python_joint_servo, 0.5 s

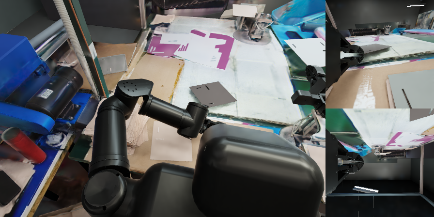R joints -130 -70 144 -107 -15 22 -23, 656 -371 308, 99 13 0, 0 0 100, 2. L joints 91 157 66 -109 41 65 28, 569 9 43, 84 -21 -50, -49 13 -86, 4. Camera -64 100 802, 61 13 -78, 21 -98 0
right.servo_j([-2.271, -1.219, 2.507, -1.863, -0.262, 0.379, -0.399])
right.gripper.move(0.002)
left.servo_j([1.582, 2.745, 1.157, -1.904, 0.719, 1.131, 0.489])
left.gripper.move(0.004)

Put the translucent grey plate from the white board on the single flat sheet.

right.gripper.move(0.000)
left.servo_j([1.584, 2.735, 1.172, -1.925, 0.714, 1.149, 0.543])
left.gripper.move(0.000)
